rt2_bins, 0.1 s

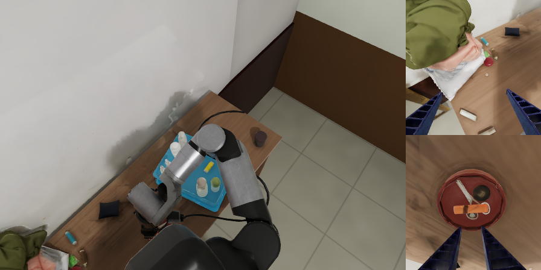R 315 -35 48, 9 10 -99, -75 66 0, 35. L 245 402 204, 73 -35 -59, -43 -90 0, 103. Camera 25 -61 1063, 37 -34 -87, -70 -71 -2

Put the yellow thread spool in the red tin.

0 134 113 134 125 130 105 167 128 128 128 128 128 128 0
